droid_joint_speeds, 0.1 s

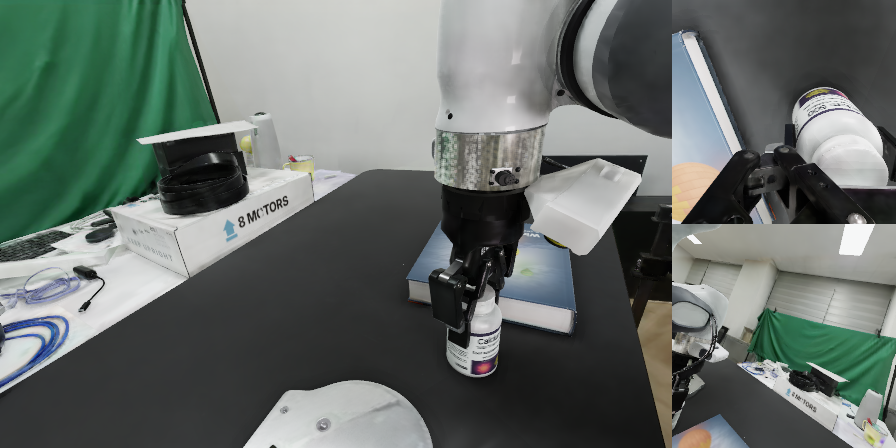R joints 11 18 3 -154 -6 173 33, 386 103 57, 1 0 -100, 25 97 0, 56. Camera 327 419 326, 54 -74 -40, -83 -54 -12

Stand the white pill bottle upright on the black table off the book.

[-0.02, 0.00, 0.02, 0.00, 0.01, -0.02, -0.02, 0.73]
